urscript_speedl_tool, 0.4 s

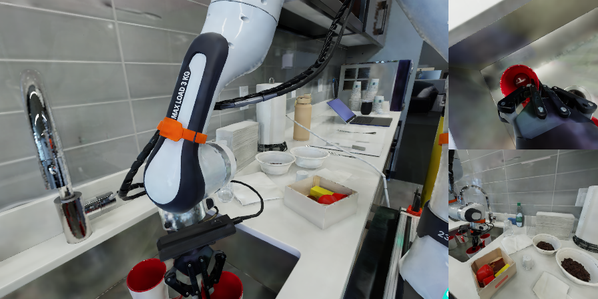R -57 432 323, 21 92 -32, -92 8 -38, 10. Camera 354, -1 31 95, 100 4 0

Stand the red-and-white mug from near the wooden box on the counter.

speedl(in_tool([0.011, -0.002, -0.024, 0.00, 0.00, 0.00]), a=5)
rq_move(255)
